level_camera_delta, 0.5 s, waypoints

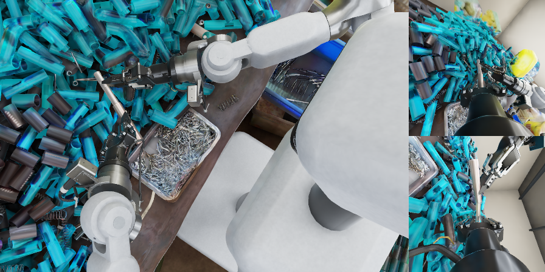R -244 892 311, -97 22 -9, -22 -98 -1, 17. L -196 881 222, -7 59 80, 71 -54 46, 21. Camera 1095, 0 98 19, 100 0 0

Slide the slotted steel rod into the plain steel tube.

R503492497511500508483 L500500500500500500479
